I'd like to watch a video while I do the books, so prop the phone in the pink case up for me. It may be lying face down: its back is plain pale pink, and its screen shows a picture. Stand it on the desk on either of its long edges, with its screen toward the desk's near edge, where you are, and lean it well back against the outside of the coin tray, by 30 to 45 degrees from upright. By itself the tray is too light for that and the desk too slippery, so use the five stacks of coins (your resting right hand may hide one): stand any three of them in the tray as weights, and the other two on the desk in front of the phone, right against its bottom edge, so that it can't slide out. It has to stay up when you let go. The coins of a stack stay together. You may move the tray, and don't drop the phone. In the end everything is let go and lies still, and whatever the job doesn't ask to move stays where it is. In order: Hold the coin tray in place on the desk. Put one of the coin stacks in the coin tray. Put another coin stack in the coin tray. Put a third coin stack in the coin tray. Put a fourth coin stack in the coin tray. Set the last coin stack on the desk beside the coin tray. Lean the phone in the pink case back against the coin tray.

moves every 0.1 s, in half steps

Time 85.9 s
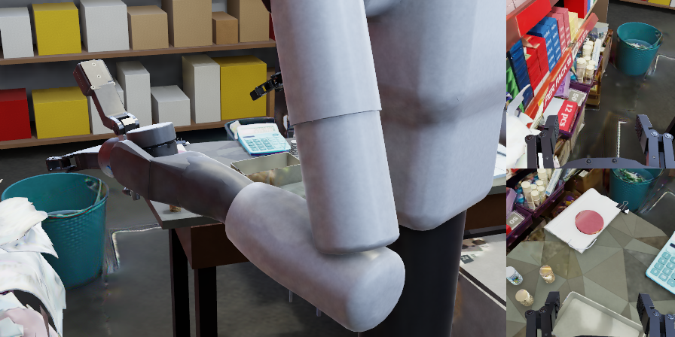C521 R502594595433557547558501582072e609587527 L427598514441529575579498562072e523587406

R498516502500486492460
R497530507500472482460
R501536514501468477471
R499536515500468480490
R499538513500466480500e529432604
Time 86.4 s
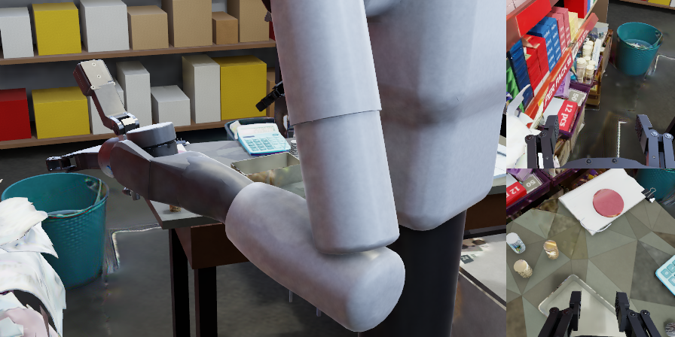C521 R501602596432568529535495593032e615578544 L427598514441529575579498562072e523587406

R499536515501466477500e521424604
R502538516501468477500
R499536513501468477500
R499538515501466477500
R499536515502466479500
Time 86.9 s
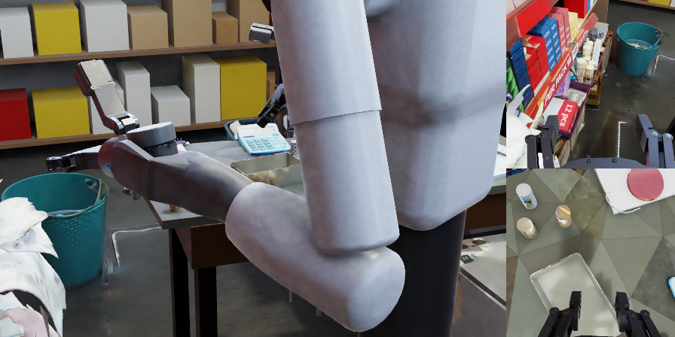C521 R501611598441580509504492600032e614562565 L427598514441529575579498562072e523587406

R502536516501468477500
R499536515499468478500
R498534517500468480500
R499536515502468479500
R499532513502470479500
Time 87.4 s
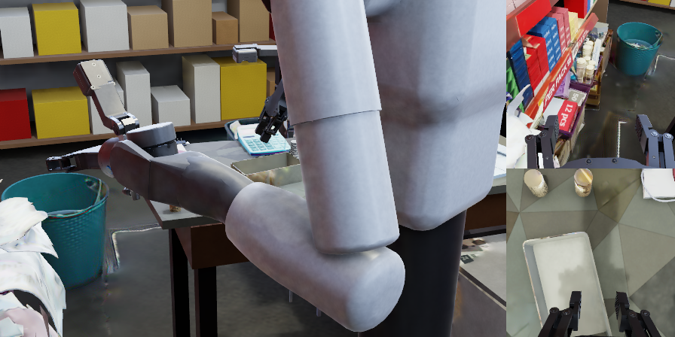C521 R501621600457590493473494596032e603554575 L427598514441529575579498562072e523587406

R498526511500474484500
R498520511499480488500
R499512506500490492500
R499510506501492494500
R499512504500488492500
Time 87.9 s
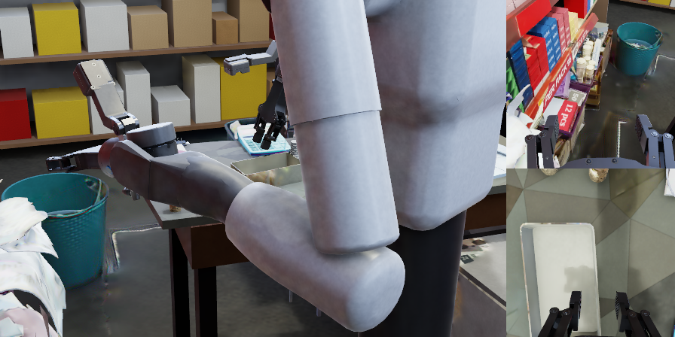C521 R501625602467593488459497591032e594551577 L427598514441529575579498562072e523587406

R499514504500488492500
R497512505500488492500e470480511
R499514506500486492500e468478511
R500508508501492494500
R501504504
